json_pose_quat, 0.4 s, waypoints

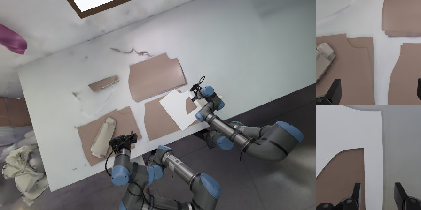R 434 -270 73, 0 0 -100, 28 -96 0, 42. L 372 358 425, 47 -1 -88, -1 -100 1, 88. Camera 409 122 1238, 8 -3 -100, -37 -93 0
{"right": {"position": [0.434, -0.270, 0.073], "rotation": [0.000, -0.990, -0.141, 0.001], "gripper": 0.042}, "left": {"position": [0.372, 0.358, 0.425], "rotation": [0.006, 0.970, -0.002, 0.244], "gripper": 0.088}}

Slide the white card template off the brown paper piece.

{"right": {"position": [0.434, -0.267, 0.014], "rotation": [0.000, -0.990, -0.141, 0.002], "gripper": 0.041}}
